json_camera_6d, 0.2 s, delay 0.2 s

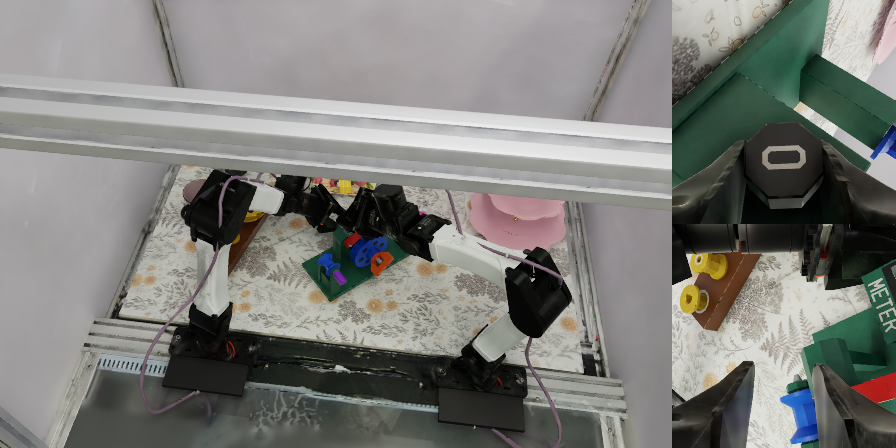R 26 -10 1340, -54 -29 79, 79 17 60, 31. L 21 -8 1522, 74 17 65, 52 -76 -39, 34. Camera 1262, 0 -62 -78
{"right": {"position": [0.026, -0.010, 1.340], "rotation": [0.306, -0.942, -0.137, 0.785, 0.168, 0.596], "gripper": 0.031}, "left": {"position": [0.021, -0.008, 1.522], "rotation": [-0.430, -0.626, 0.650, 0.517, -0.761, -0.391], "gripper": 0.034}}

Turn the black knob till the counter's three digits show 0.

{"right": {"position": [0.026, -0.010, 1.340], "rotation": [0.306, -0.942, -0.137, 0.785, 0.168, 0.597], "gripper": 0.032}, "left": {"position": [0.022, -0.012, 1.522], "rotation": [-0.410, -0.659, 0.630, 0.382, -0.751, -0.538], "gripper": 0.024}}
